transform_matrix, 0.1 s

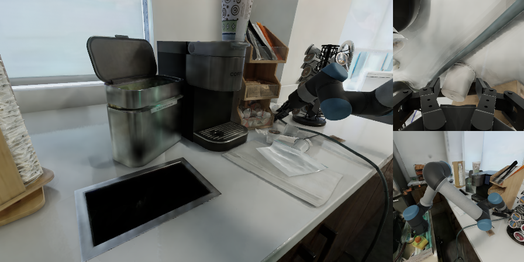R 739 -322 34, 65 -4 -75, -31 90 -31, 54. Camera 271 471 320, 74 -53 -41, -57 -82 4
matrix: -0.690 -0.308 0.655 0.739 -0.438 0.898 -0.040 -0.322 -0.576 -0.314 -0.755 0.034; gripper: 0.054

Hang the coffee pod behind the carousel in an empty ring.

matrix: -0.690 -0.306 0.656 0.740 -0.437 0.898 -0.041 -0.322 -0.576 -0.315 -0.754 0.034; gripper: 0.013
